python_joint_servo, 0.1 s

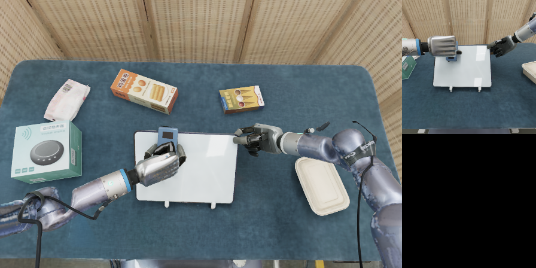R joints 71 -81 -5 -38 22 -41 18, 501 -99 151, 6 99 9, 63 3 -77, 5, tips -20 100 105, -40 110 134, -45 75 99, -54 73 77, -71 74 70. L joints -66 -79 10 -80 93 60 67, 463 93 155, 77 3 -64, 3 -100 -2, 54, tips -1 91 122, 14 137 150, 23 79 88, 35 78 70, 53 83 64. Camera 235 -2 847, 37 0 -93, 5 -100 2
right.servo_j([1.235, -1.412, -0.085, -0.659, 0.378, -0.710, 0.321])
right.gripper.move(0.005)
right.move_thumb(-0.020, 0.100, 0.105)
right.move_index(-0.040, 0.110, 0.134)
right.move_middle(-0.045, 0.075, 0.099)
right.move_ring(-0.054, 0.073, 0.077)
right.move_little(-0.071, 0.074, 0.070)
left.servo_j([-1.160, -1.382, 0.175, -1.396, 1.618, 1.046, 1.174])
left.gripper.move(0.054)
left.move_thumb(-0.001, 0.091, 0.122)
left.move_index(0.014, 0.137, 0.150)
left.move_middle(0.023, 0.079, 0.088)
left.move_ring(0.035, 0.078, 0.070)
left.move_little(0.053, 0.083, 0.064)

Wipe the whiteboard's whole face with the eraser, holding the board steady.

right.gripper.move(0.000)
right.move_index(-0.040, 0.109, 0.134)
left.servo_j([-1.106, -1.431, 0.182, -1.430, 1.616, 1.056, 1.259])
left.gripper.move(0.044)
left.move_thumb(-0.001, 0.091, 0.123)
